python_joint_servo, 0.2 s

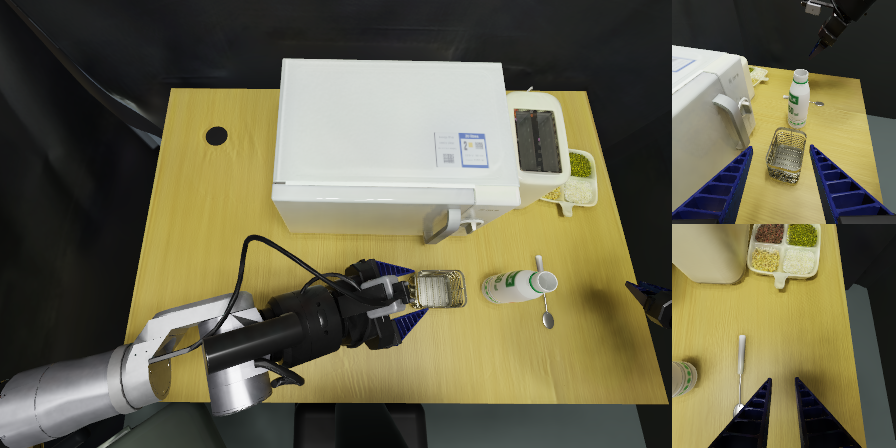R joints -78 -110 115 -106 -77 8 -61, 352 -507 151, 58 -1 -82, -2 -100 0, 25. L joints -51 63 -63 -125 60 16 88, 333 -58 252, 25 -90 -37, -96 -28 1, 60. Camera 296 70 750, 28 0 -96, 0 -100 0
right.servo_j([-1.361, -1.914, 2.009, -1.855, -1.352, 0.144, -1.060])
right.gripper.move(0.025)
left.servo_j([-0.884, 1.099, -1.099, -2.180, 1.052, 0.271, 1.534])
left.gripper.move(0.060)

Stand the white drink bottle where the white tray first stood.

finish()
